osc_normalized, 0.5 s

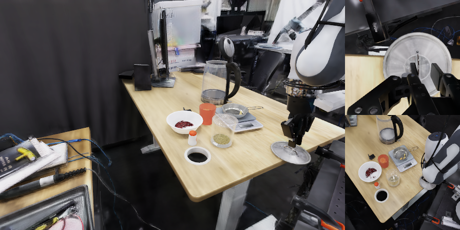R 270 -78 53, -18 5 -98, 28 96 0, 26. Camera 204 528 418, 66 -58 -49, -67 -75 -2

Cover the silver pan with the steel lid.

[-0.013, 0.003, -0.059, 0.000, 0.000, 0.000, 0.43]
